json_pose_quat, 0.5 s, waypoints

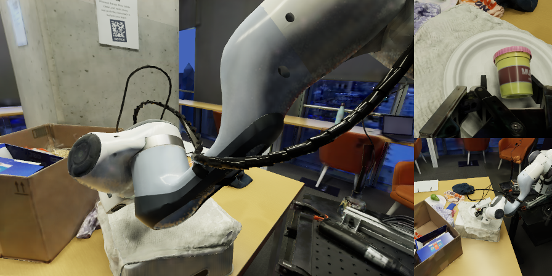R 690 118 169, 18 -74 -65, -97 -24 1, 58. Camera 328 518 516, 49 -82 -30, -85 -52 4
{"arm": {"position": [0.690, 0.118, 0.169], "rotation": [0.259, 0.716, -0.560, 0.327], "gripper": 0.058}}

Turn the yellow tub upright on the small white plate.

{"arm": {"position": [0.691, 0.118, 0.173], "rotation": [0.240, 0.728, -0.567, 0.302], "gripper": 0.068}}
